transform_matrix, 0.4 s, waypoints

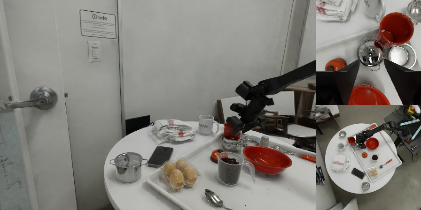R 547 -121 96, 41 -9 -91, -21 -98 0, 59. Camera 175 659 419, 75 -61 -25, -63 -78 2
matrix: 0.888 -0.209 0.409 0.547 -0.190 -0.978 -0.088 -0.121 0.418 0.000 -0.908 0.096; gripper: 0.059

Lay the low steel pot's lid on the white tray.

matrix: 0.888 -0.209 0.409 0.560 -0.190 -0.978 -0.088 -0.123 0.418 0.000 -0.908 0.077; gripper: 0.049
